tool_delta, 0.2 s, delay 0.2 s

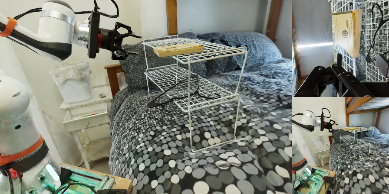R -45 102 697, 94 32 9, -32 95 -2, 61. Camera 490, -5 43 90, 99 12 0

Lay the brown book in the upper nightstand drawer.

R503492500503499498500
